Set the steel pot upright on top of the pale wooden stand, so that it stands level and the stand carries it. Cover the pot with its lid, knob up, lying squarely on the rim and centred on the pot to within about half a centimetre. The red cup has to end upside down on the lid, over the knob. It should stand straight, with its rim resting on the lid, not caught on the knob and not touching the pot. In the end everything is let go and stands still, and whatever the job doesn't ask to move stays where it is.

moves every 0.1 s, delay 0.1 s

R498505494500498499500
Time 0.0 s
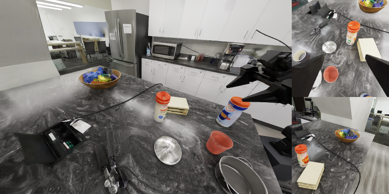C536 R579540316425566511517503598087

R492519476499493495500
R487537452499485490500
R489551432500479486500
R498561418501476484500
R510565412502474483500
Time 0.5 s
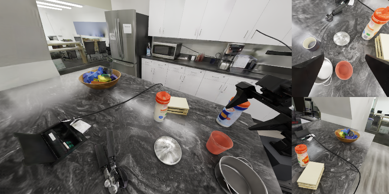C536 R575560290438578492491503600087

R522564417504475483500
R529557429505477485500
R529544446505482489500
R520526469504489494500
R509510487502496498500
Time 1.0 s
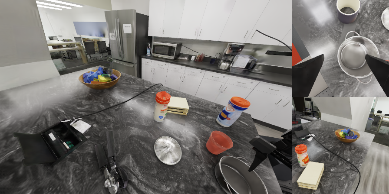C536 R588585258463591481457502590087

R501502498
hold
hold
hold
R499505500500500500460
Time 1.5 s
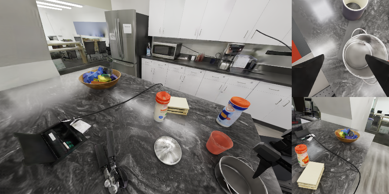C536 R588585258463591481457501590087

R498510499500500500460
R499513499500500500465
R499512498500500500487
R499513499500500500507
R499513499
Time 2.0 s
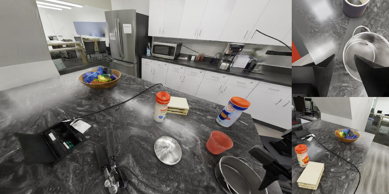C536 R588591257463591481457501590034

R499513499
R500514499
R500508500500500500465
R500502500500500500465
R500500500500500500480
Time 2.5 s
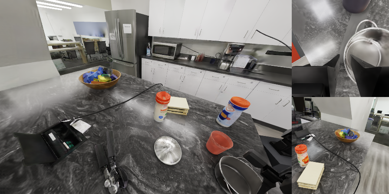C536 R588596257463591481457501590004

hold
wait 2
R500493500
R501488500
R500484500
R499484500
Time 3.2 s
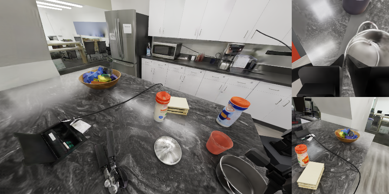C536 R588592257463591481457501590004

R500484500
R500484500
R500484500
R499484499
R500484500
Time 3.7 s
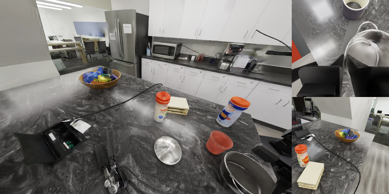C536 R587585257463591481457501590004

R500484500
R500484500
R500484500
R500484499
R500485500
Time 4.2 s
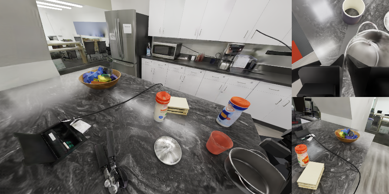C536 R587577257463591481457501590004

R500484500
R500484500
R500490500
R500496500
hold
